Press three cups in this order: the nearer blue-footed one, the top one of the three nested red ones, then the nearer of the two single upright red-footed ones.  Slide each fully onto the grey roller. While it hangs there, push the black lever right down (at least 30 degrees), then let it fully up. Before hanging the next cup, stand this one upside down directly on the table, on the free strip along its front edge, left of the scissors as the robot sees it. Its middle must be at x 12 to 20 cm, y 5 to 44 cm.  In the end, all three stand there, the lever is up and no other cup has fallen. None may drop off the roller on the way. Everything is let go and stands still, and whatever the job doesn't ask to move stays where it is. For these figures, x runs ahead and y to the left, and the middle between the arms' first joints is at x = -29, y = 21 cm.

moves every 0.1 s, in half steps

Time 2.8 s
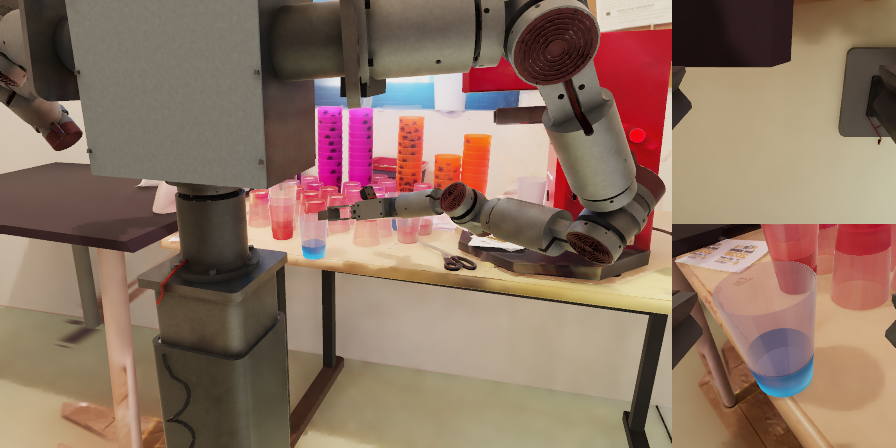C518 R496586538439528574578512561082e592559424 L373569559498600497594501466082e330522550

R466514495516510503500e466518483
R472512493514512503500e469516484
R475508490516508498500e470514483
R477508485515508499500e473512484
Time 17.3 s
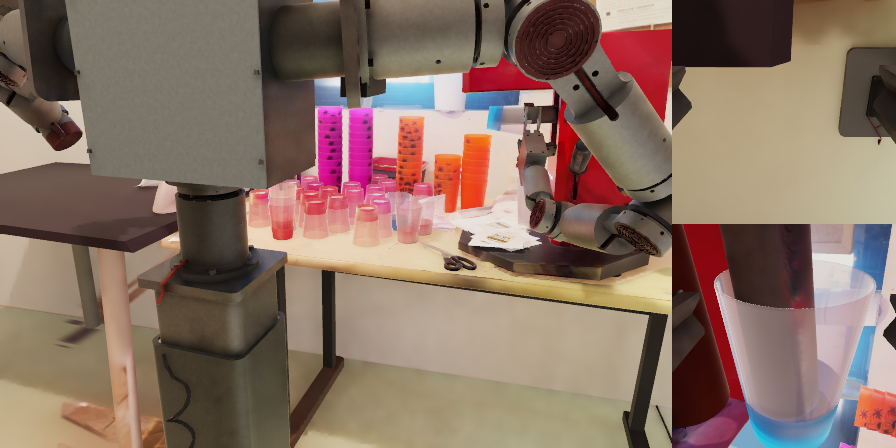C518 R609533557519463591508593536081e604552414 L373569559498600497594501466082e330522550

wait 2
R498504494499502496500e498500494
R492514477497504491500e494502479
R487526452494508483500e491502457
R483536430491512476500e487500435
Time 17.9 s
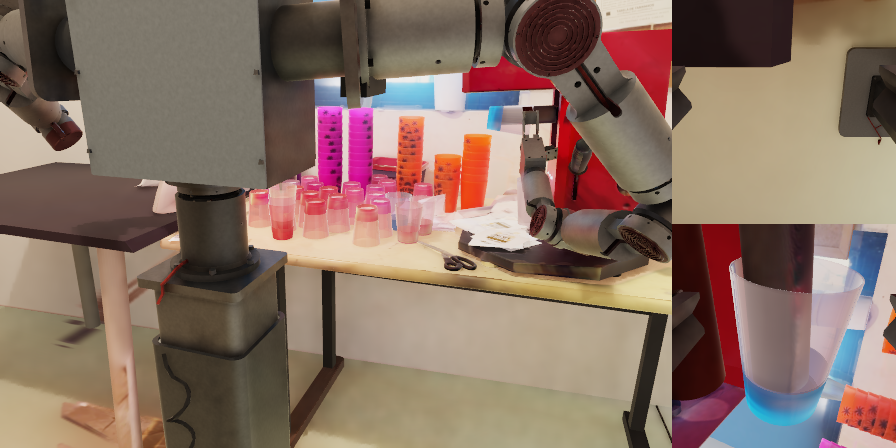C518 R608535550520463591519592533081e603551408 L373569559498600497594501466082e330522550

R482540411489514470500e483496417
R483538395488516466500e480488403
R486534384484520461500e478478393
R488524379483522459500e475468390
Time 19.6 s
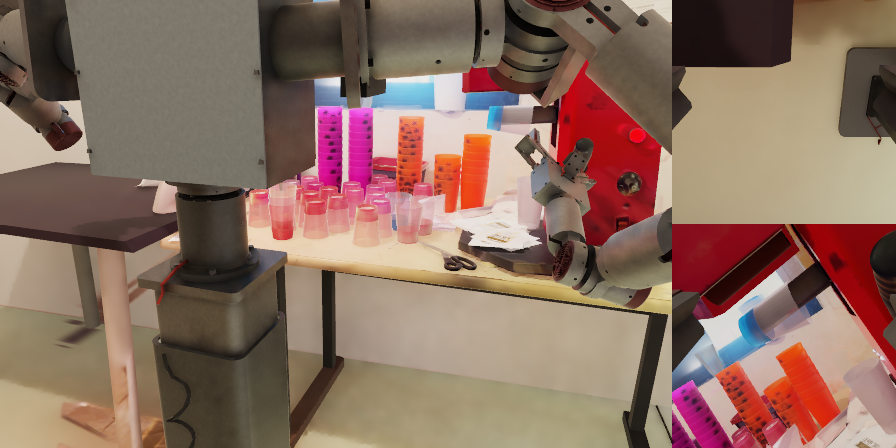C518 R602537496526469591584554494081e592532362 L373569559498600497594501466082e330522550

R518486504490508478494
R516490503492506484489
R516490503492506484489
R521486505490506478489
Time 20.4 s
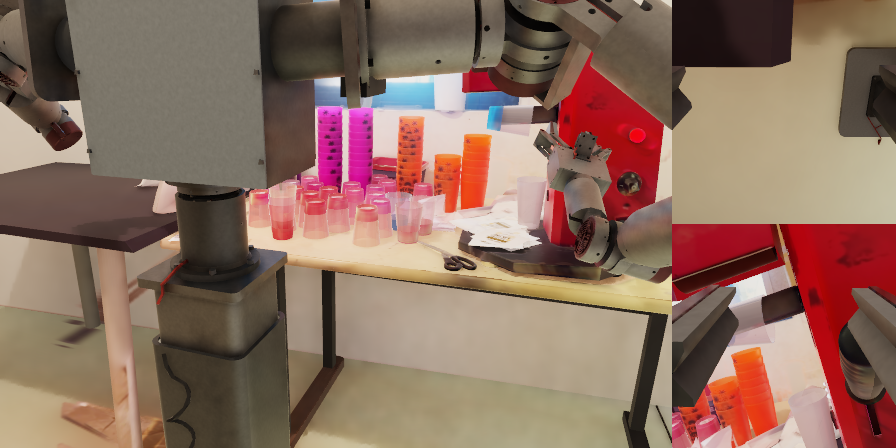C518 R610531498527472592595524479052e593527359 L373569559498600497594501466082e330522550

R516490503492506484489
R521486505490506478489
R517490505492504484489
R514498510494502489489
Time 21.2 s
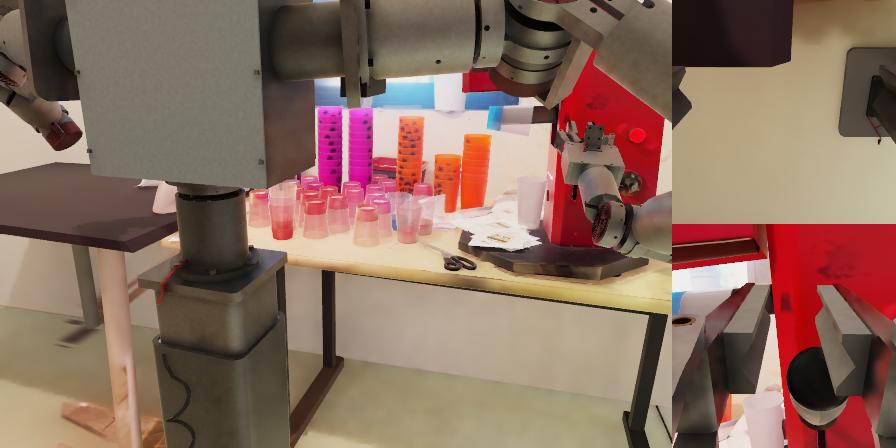C518 R616530502528474593596505473023e595527361 L373569559498600497594501466082e330522550

R520504520495502491491
R517502517495502493495
R507510502
R499520492
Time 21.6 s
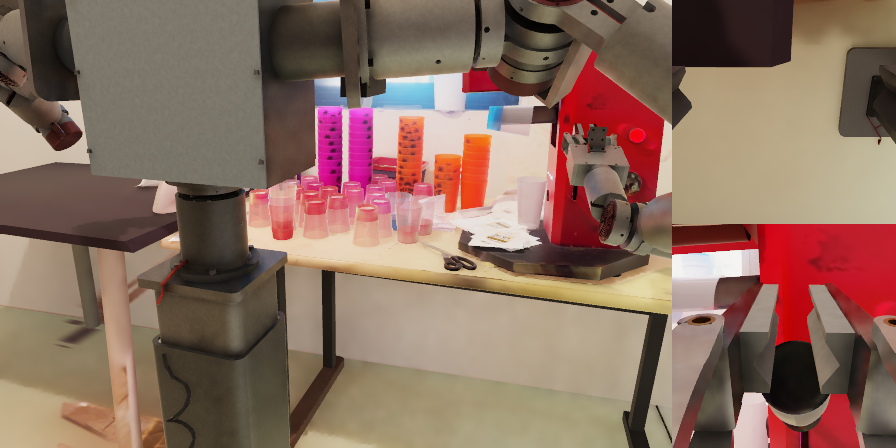C518 R620532504528476593596499471015e597528363 L373569559498600497594501466082e330522550

R495524487
R497526486
R497528486
R495526487
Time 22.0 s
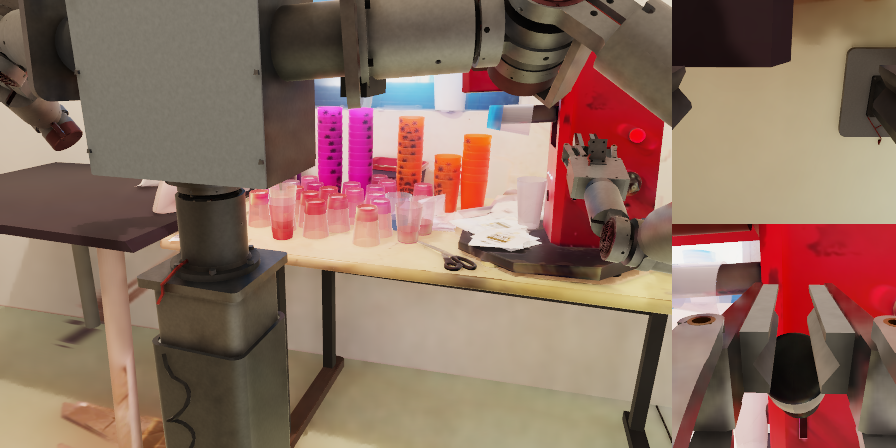C518 R619537501527475593596499471015e596528362 L373569559498600497594501466082e330522550

R495526487
R497526486
R497516492
R498518494
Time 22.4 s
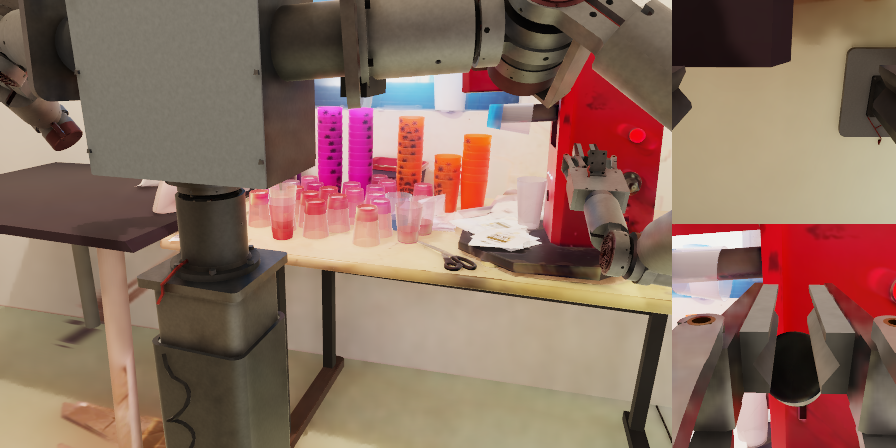C518 R619540499528475593596499471015e595529362 L373569559498600497594501466082e330522550

R499524492
R498528490
R497528491
R497528492
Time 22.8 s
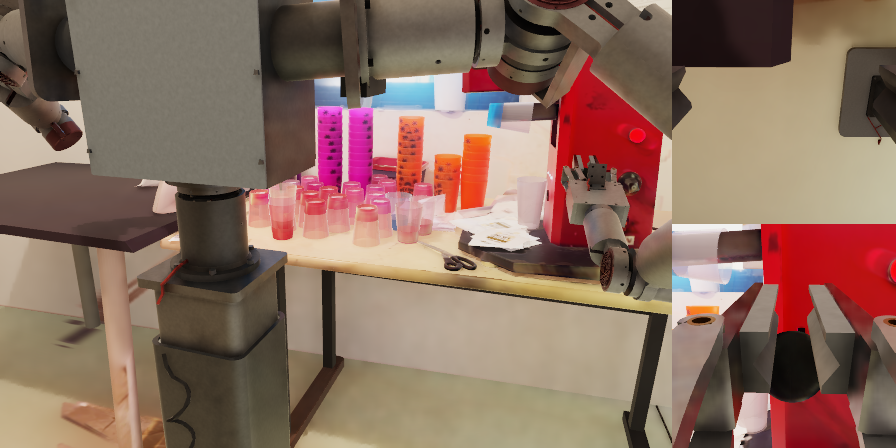C518 R618546497528475593596499471015e594530363 L373569559498600497594501466082e330522550

R497528492
R497528491
R498518494
R499518496
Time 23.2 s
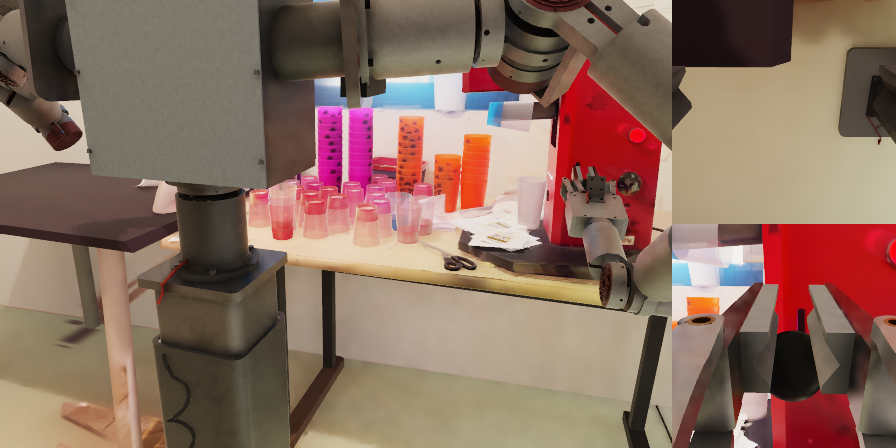C518 R618551496528475593596499471015e593532363 L373569559498600497594501466082e330522550

R499524496
R499528496
R501528496
R501528496
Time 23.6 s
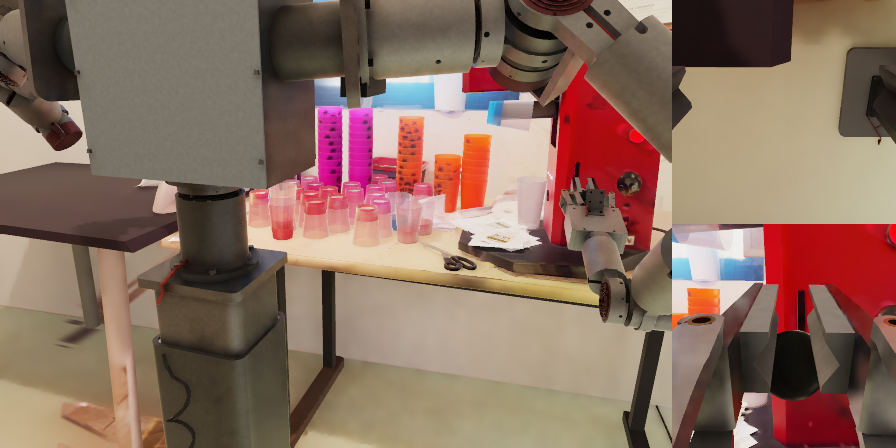C518 R618557495527475593596499472015e592535365 L373569559498600497594501466082e330522550

R499528496
R499526496
R499518498
R500518500
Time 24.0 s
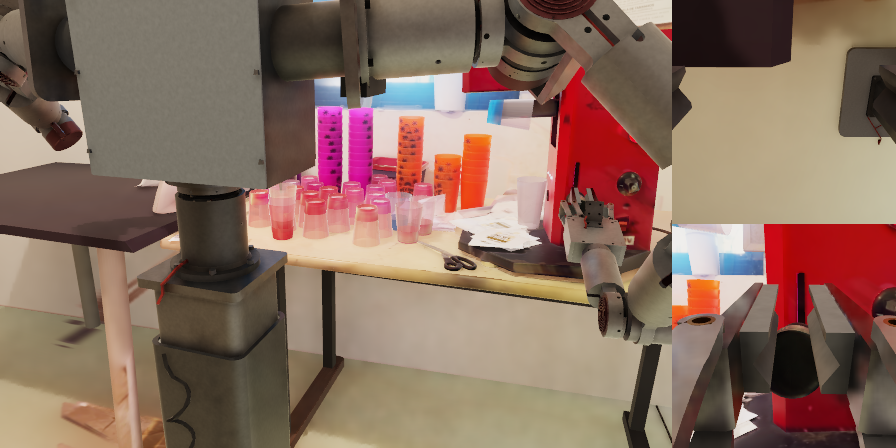C518 R618562494527475593596499472015e591537366 L373569559498600497594501466082e330522550

R500518500
R500518500
R500516500
R500516500
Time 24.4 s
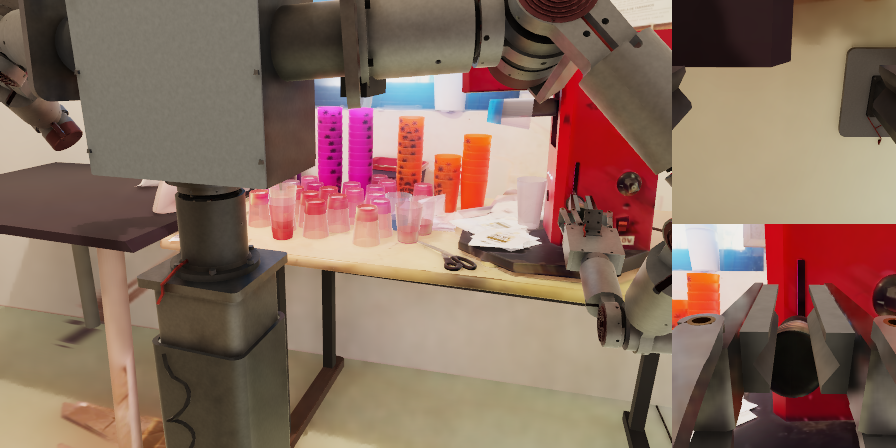C518 R618565494527475593596499472015e591539368 L373569559498600497594501466082e330522550

R500514500
R501512502
R501510502
R500510500
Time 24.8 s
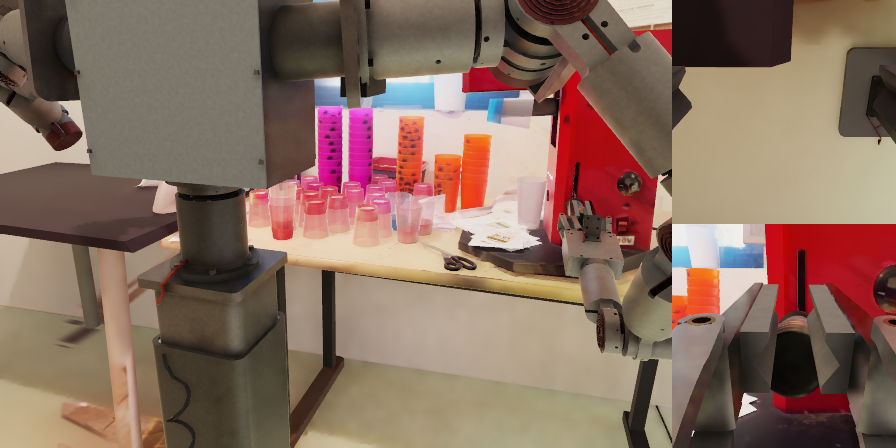C518 R618567494527475593596499472015e590541369 L373569559498600497594501466082e330522550

R500508500
R500508500
R500508500
R500506500
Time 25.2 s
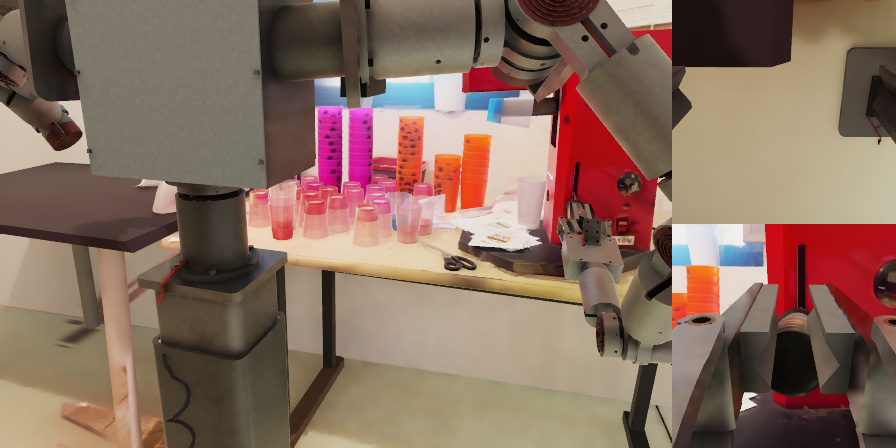C518 R618569494527475593596499472015e590542370 L373569559498600497594501466082e330522550

R500506500
R500506500
R500506500
R500506500
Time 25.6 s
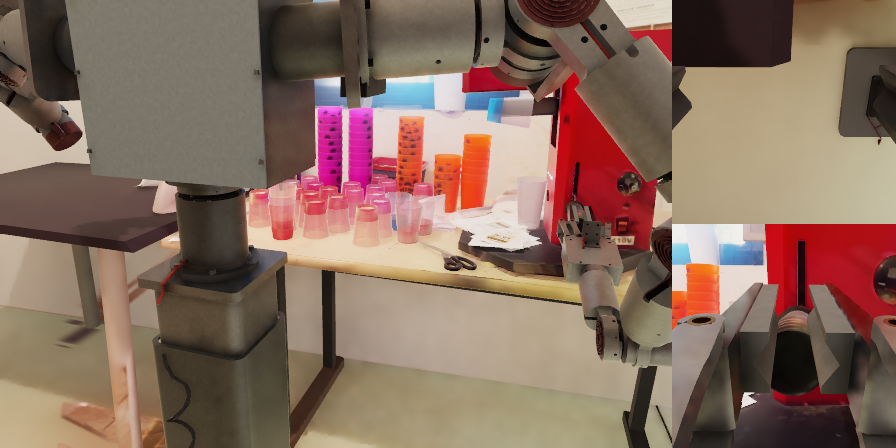C518 R618570494527475593596499472015e590542371 L373569559498600497594501466082e330522550

R500506500
R500506500
R500504500
R500504500
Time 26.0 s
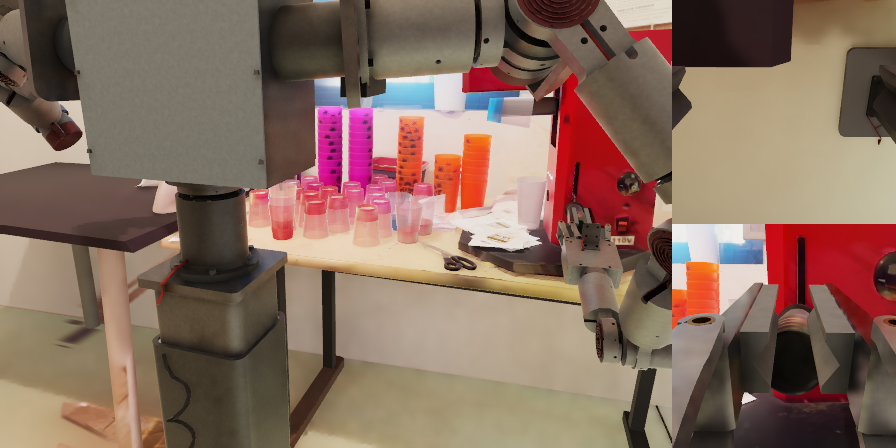C518 R618571494527475593596499472015e589543371 L373569559498600497594501466082e330522550

R500506500
R500506500
R500504500
hold
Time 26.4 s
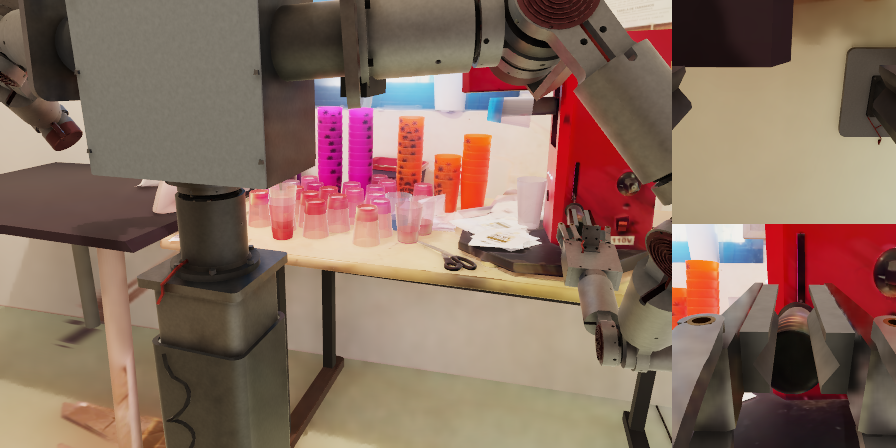C518 R618572494527475593596499472015e589543371 L373569559498600497594501466082e330522550

hold
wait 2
R500490500
R500478500
R500472500
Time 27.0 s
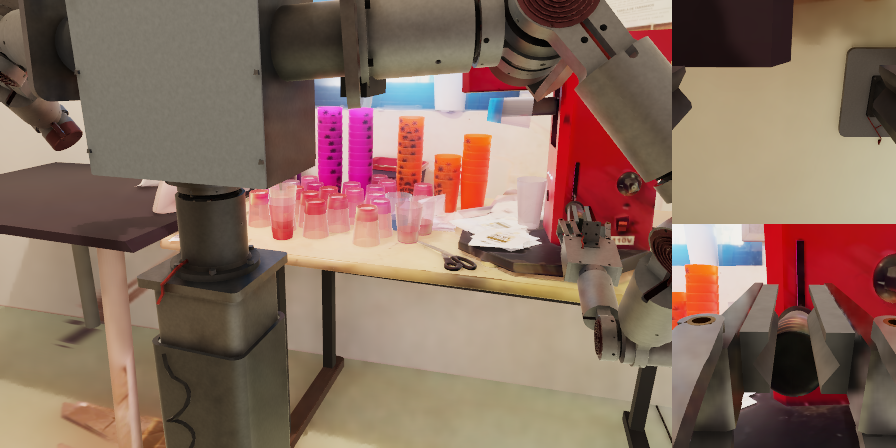C518 R618569494528475593596500471015e590542370 L373569559498600497594501466082e330522550

R500472500
R500474500
R497474499
R497472499
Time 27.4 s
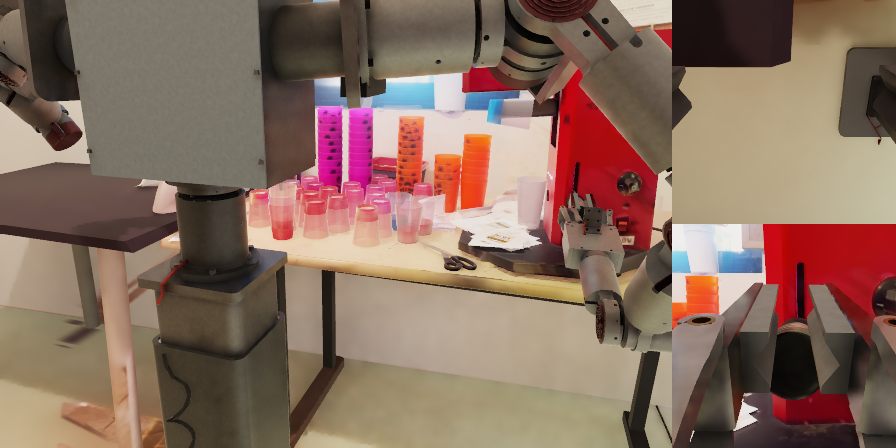C518 R618563494528475593596500471015e591539367 L373569559498600497594501466082e330522550

R500482500
R501484502
R501476504
R499472504
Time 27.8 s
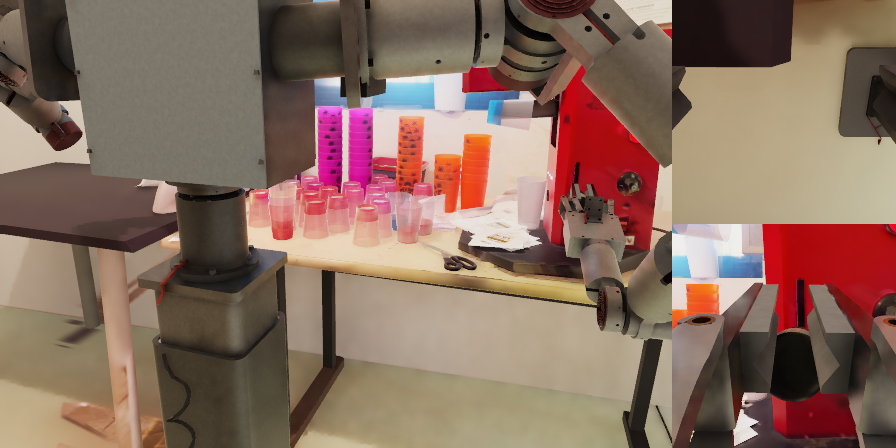C518 R618558495528475593596500471015e592536366 L373569559498600497594501466082e330522550

R499474504
R501474504
R501472504
R499474504
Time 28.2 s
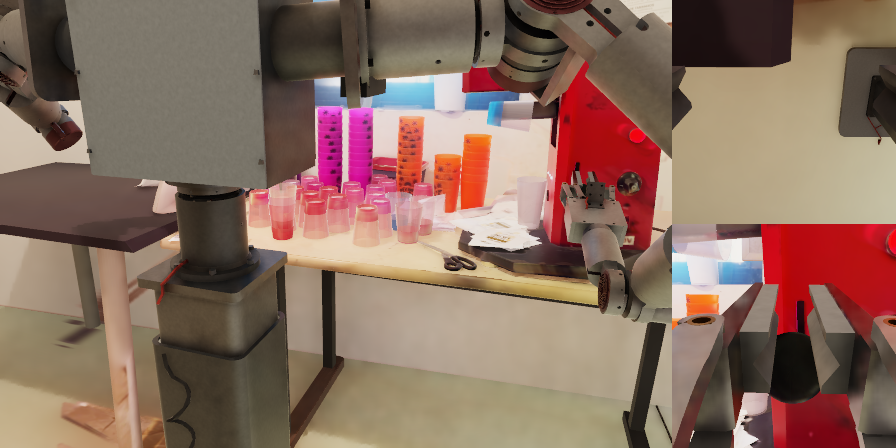C518 R618553496528475593596500471015e593534364 L373569559498600497594501466082e330522550

R501484502
R501484504
R501478508
R501474508
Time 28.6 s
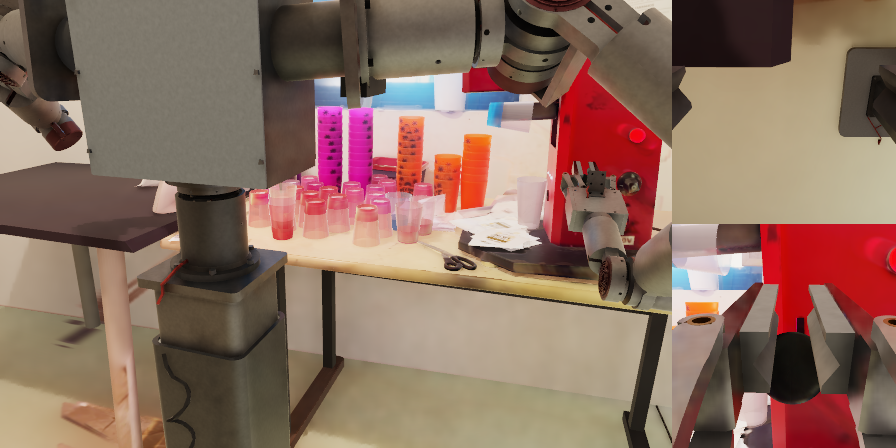C518 R618549497528475593596500471015e594532363 L373569559498600497594501466082e330522550

R501474508
R501474508
R503474509
R503474509
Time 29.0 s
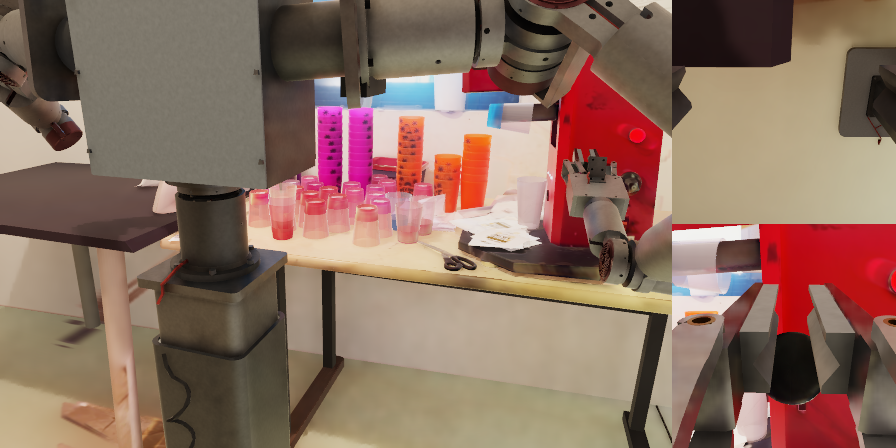C518 R619543499528475593596500471015e595530362 L373569559498600497594501466082e330522550

R500484506
R500484506
R502478512
R503476514
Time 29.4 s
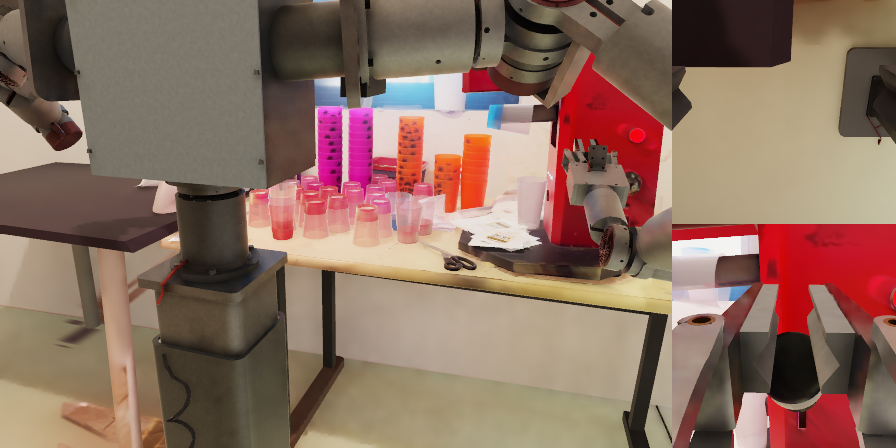C518 R619538501528475593596500471015e596529362 L373569559498600497594501466082e330522550

R503476514
R503476514
R503476514
R503478514
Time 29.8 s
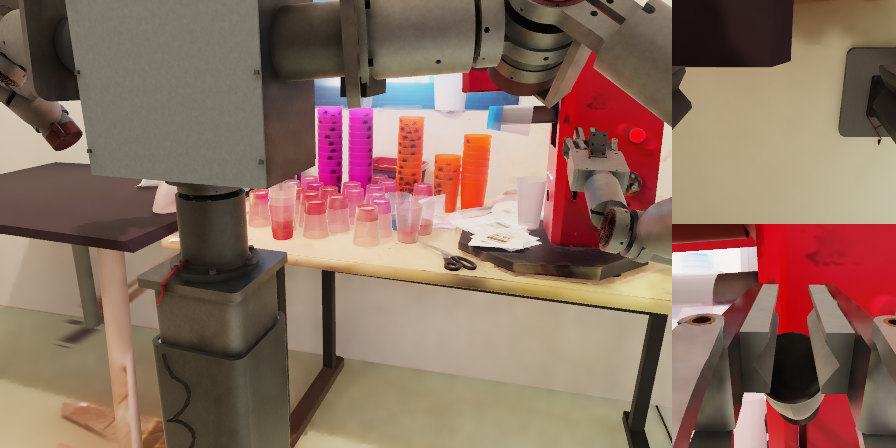C518 R620533504528475593596500471015e597528363 L373569559498600497594501466082e330522550

R503476514
R501484508
R498490505498506488510
R495494504493512475510
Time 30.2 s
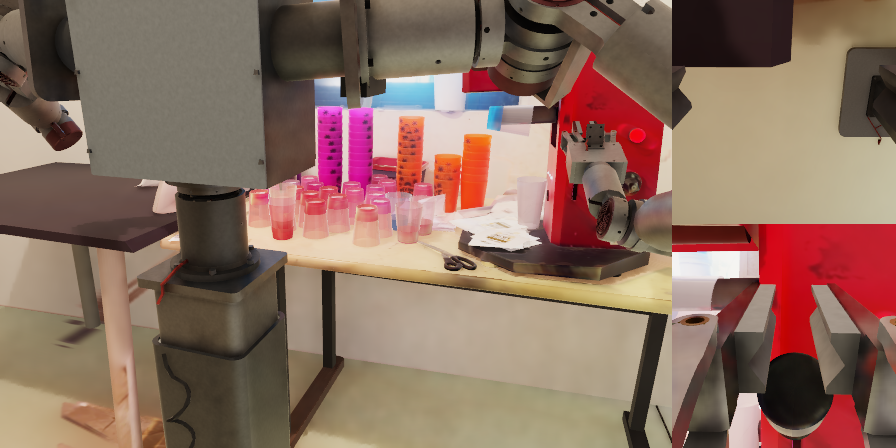C518 R620530505529476593595492469020e595530363 L373569559498600497594501466082e330522550

R494492502493514475519
R494492502493514475514
R495490504493514475520
R495490504493514475513
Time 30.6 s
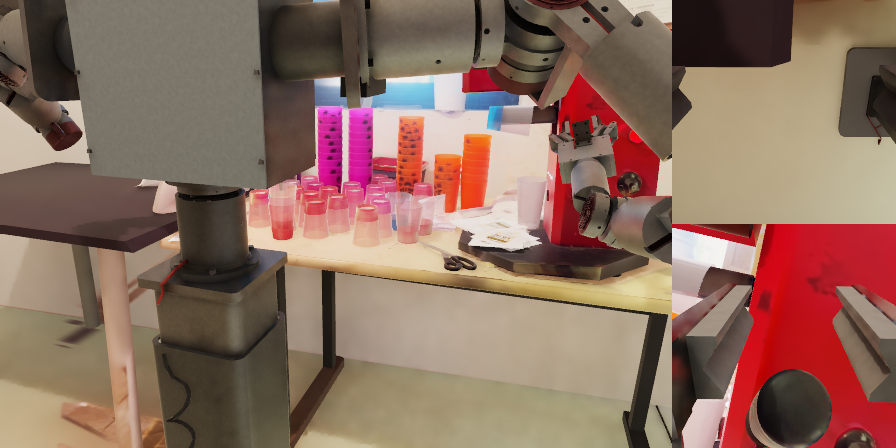C518 R618529506533475591587471460043e587535363 L373569559498600497594501466082e330522550

R495492504493514475519
R495492504495514474513
R495490504495514474519
R493490505493514475513
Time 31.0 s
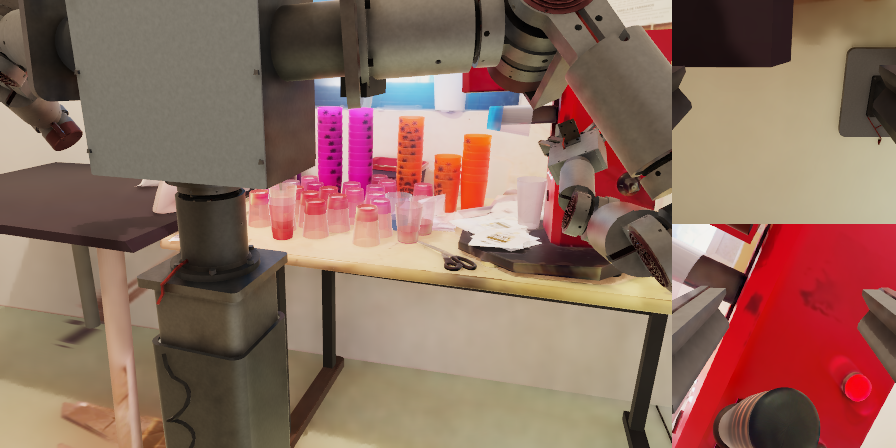C518 R617527507537472589574452454066e579541365 L373569559498600497594501466082e330522550

R492490503493514475520
R494490502493514475513
R498494501497508486508
hold
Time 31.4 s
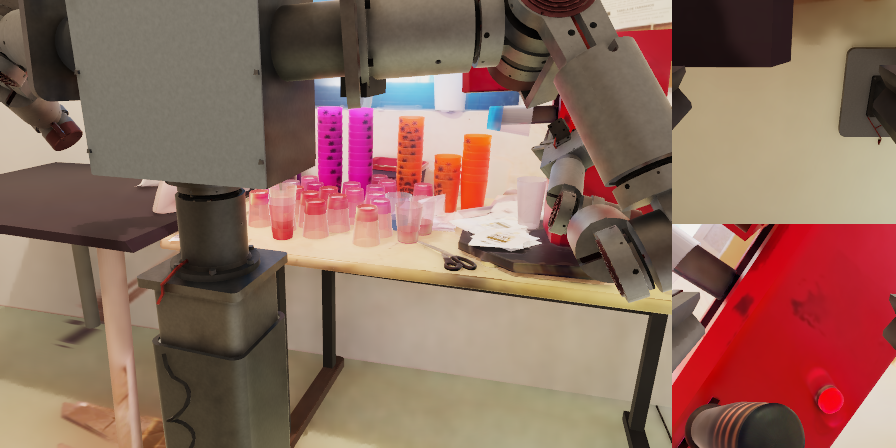C518 R616526507540470587563440451081e572545367 L373569559498600497594501466082e330522550

hold
hold
R501502504499500498500e499502503
R503508509497504491500e492514513
R505516519494512483500e483526530
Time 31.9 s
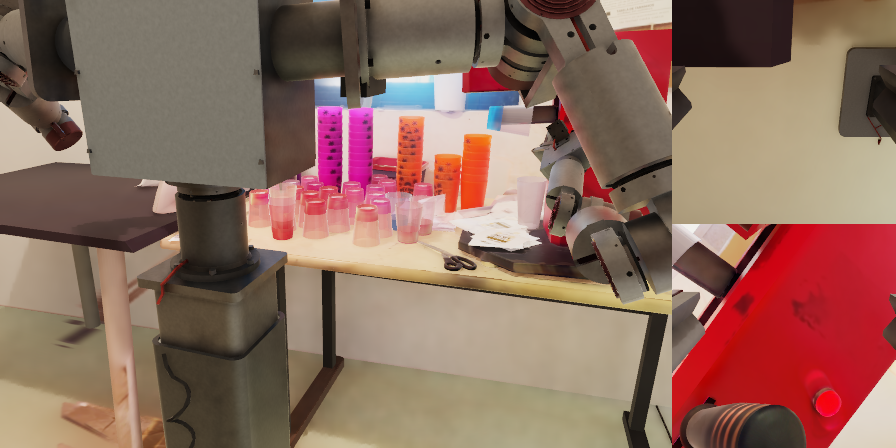C518 R617527509540470586559436450081e571546369 L373569559498600497594501466082e330522550

R505524532492516477500e474538546
R499528545491518476500e466546559
R491530557487520469500e459548570
R478530570487518469500e455546580
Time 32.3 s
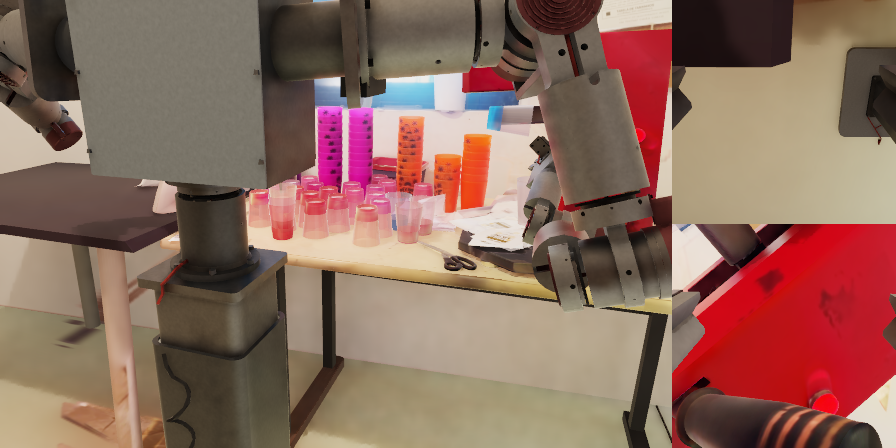C518 R616534519545469584535420451081e564555381 L373569559498600497594501466082e330522550

R464526581484516468500e453542587
R449518589484512468500e452534590
R438510593485510469500e454526589
R432502593487508471500e457520588
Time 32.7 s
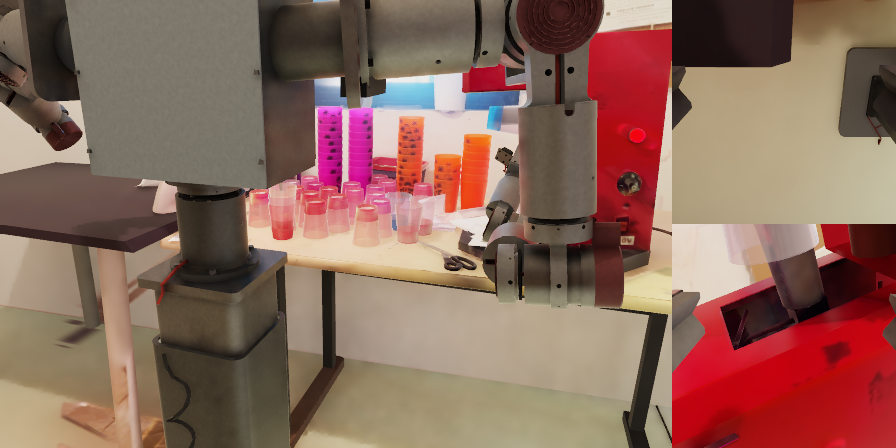C518 R606539537546469583509408461081e555562399 L373569559498600497594501466082e330522550

R427492586491504476500e461512580
R433486573491504476500e466506565
R446486556494502483500e475502549
R465488534497500491500e485500529
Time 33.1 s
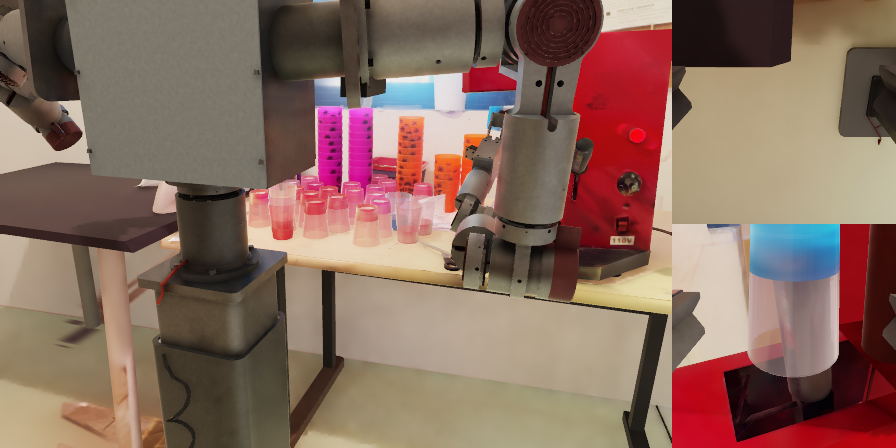C518 R595537549543467584494406467081e549563411 L373569559498600497594501466082e330522550

R486494514e493500511
R497498503
hold
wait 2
R504496511503500501496
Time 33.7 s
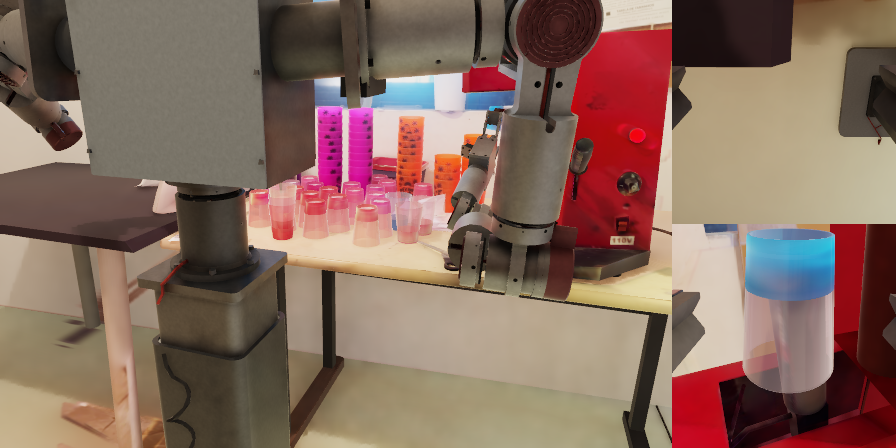C518 R593536551542467584493406467081e549563413 L373569559498600497594501466082e330522550

R508494521
R511490526504500499500
R511490526
R511488526504500499500
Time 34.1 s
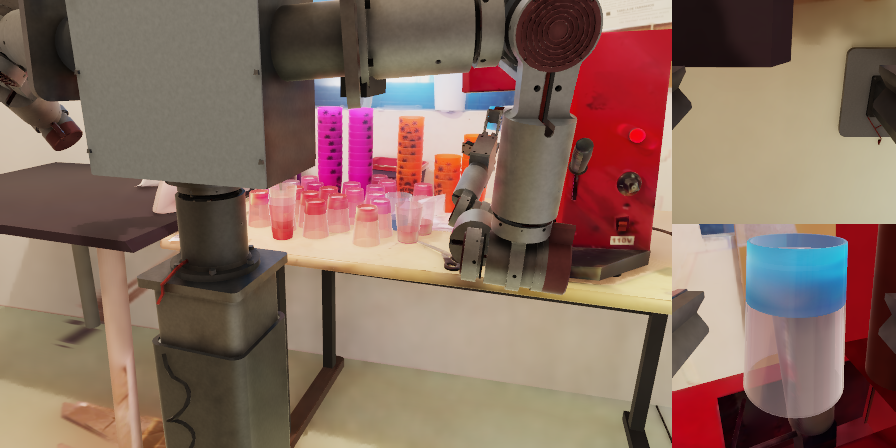C518 R595535556542465584493407465078e550563418 L373569559498600497594501466082e330522550

R510488526
R506490517
R508492516
R511490519
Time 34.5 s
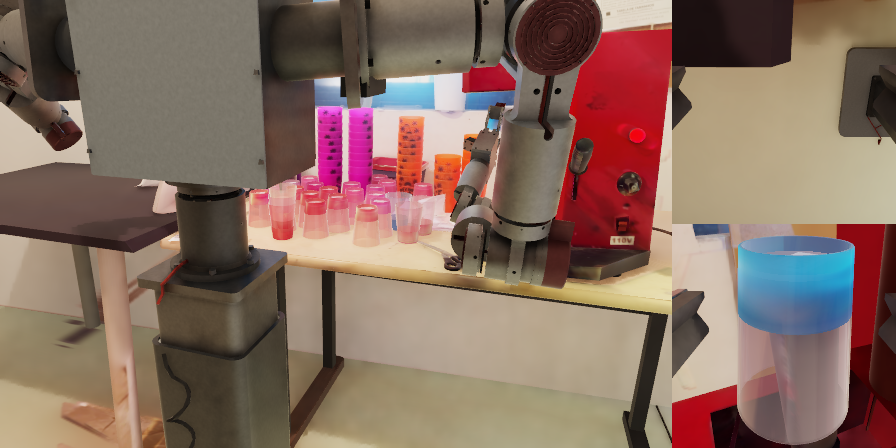C518 R597533560542464583493407464078e552563422 L373569559498600497594501466082e330522550

R513486523
R513488525
R513488525
R507490514502502499494
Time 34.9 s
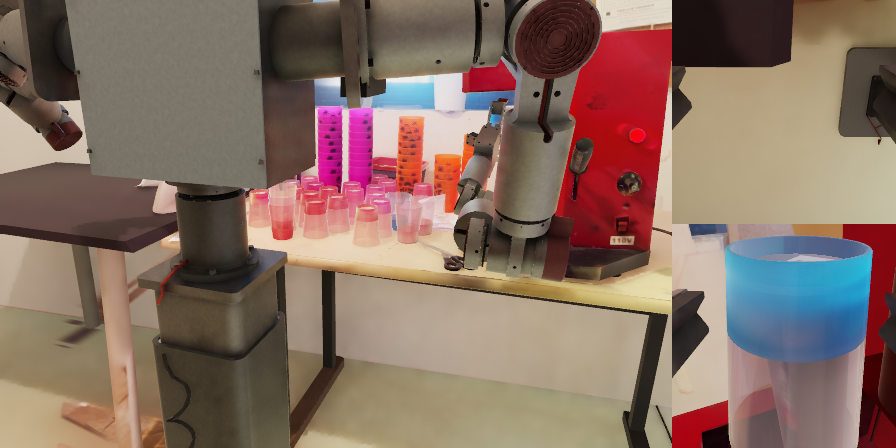C518 R599531565542464583492407464077e554563427 L373569559498600497594501466082e330522550

R501496504502502499494
R500498500500500500489
R500500500500500500489
R502500499500500500489
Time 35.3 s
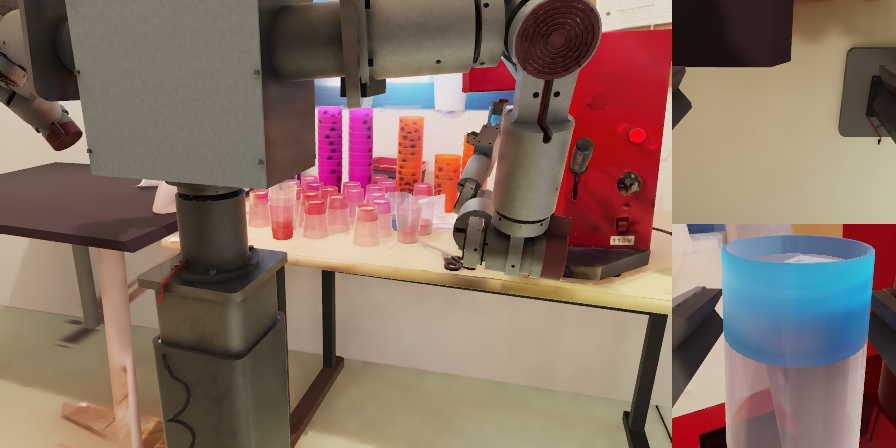C518 R599531565543464583492407463064e554563428 L373569559498600497594501466082e330522550

R500500500500500500489
R500500500500500500489
R500500500500500500489
R500500500500500500494
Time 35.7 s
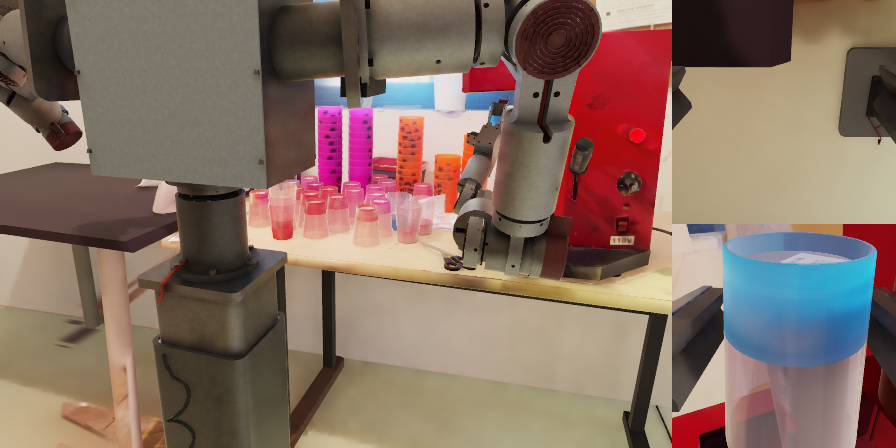C518 R599531565543464583492407463061e553563428 L373569559498600497594501466082e330522550

R500500500500500500494
R489498504500500500494
R479496506500500500504
R477496506
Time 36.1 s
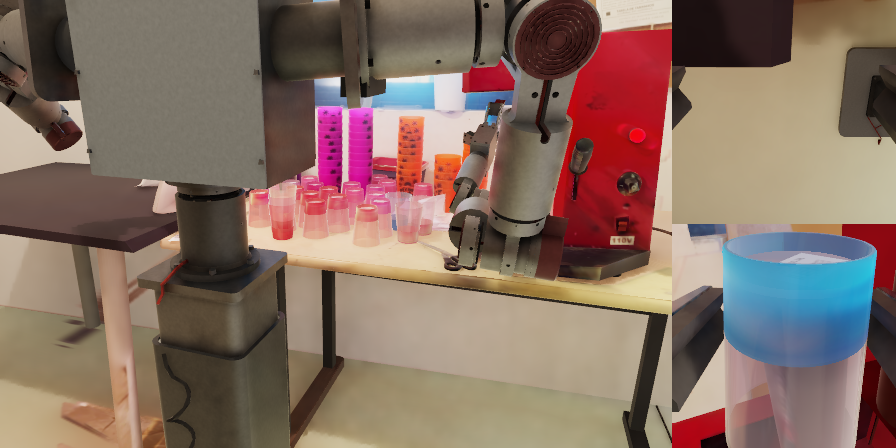C518 R597531566543464583492407464061e552563428 L373569559498600497594501466082e330522550

R477498508
R474498510
R471498508
R471498508
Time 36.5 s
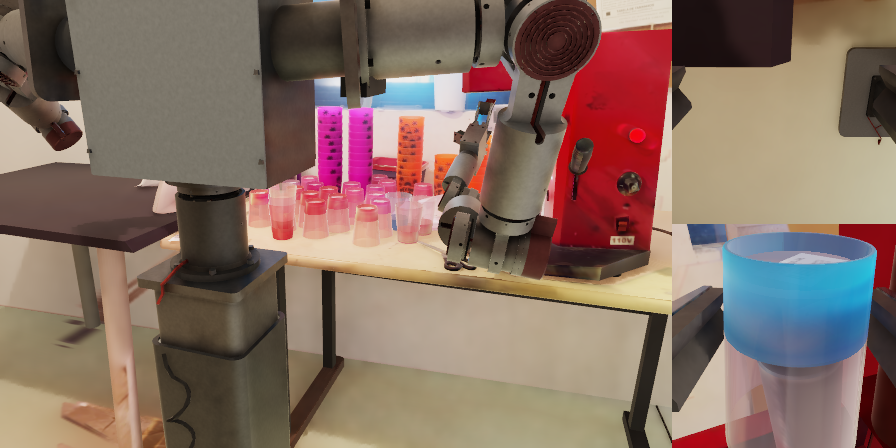C518 R593531568543464583492407464061e548562430 L373569559498600497594501466082e330522550

R474498510
R476498509e494498506
R477498506e498498505
R487498505
